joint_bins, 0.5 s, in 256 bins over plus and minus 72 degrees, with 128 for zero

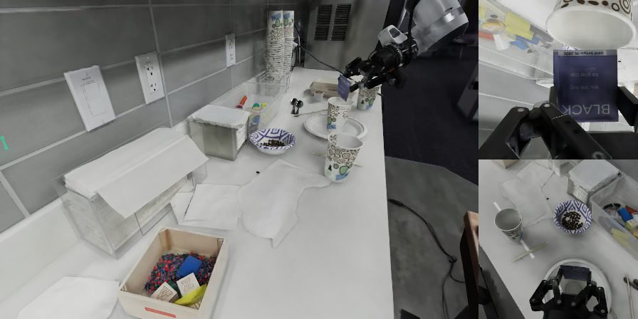R joints -60 24 7 -100 60 102 -137, 534 -375 182, 64 58 -50, -74 64 -21, 63. Camera 402 504 413, 45 -71 -54, -85 -53 -1

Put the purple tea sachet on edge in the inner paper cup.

128 127 128 124 129 130 125 65
